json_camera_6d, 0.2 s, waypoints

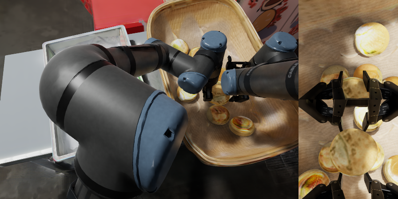R 343 -20 884, -16 48 86, 3 -87 49, 48. L 237 -22 887, 15 48 86, 4 -87 48, 45. Camera 894, -1 -45 -89
{"right": {"position": [0.343, -0.020, 0.884], "rotation": [-0.986, -0.109, -0.126, 0.033, -0.871, 0.490], "gripper": 0.048}, "left": {"position": [0.237, -0.022, 0.887], "rotation": [-0.988, 0.038, 0.149, 0.039, -0.874, 0.484], "gripper": 0.045}}

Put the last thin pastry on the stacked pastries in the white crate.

{"right": {"position": [0.318, -0.029, 0.862], "rotation": [-0.986, -0.110, -0.127, 0.034, -0.872, 0.489], "gripper": 0.048}, "left": {"position": [0.214, -0.032, 0.862], "rotation": [-0.986, 0.032, 0.162, 0.051, -0.873, 0.485], "gripper": 0.045}}
